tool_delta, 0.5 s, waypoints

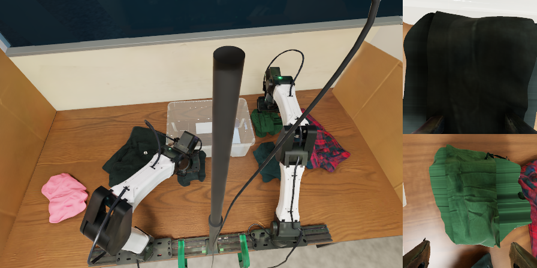R 288 772 650, 11 95 28, 99 -9 -6, 63. L -64 800 391, 16 92 35, 98 -19 6, 37. Camera 925, -2 82 56, 100 3 0

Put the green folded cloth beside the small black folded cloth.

R500500500500500500501 L474483532509495499515
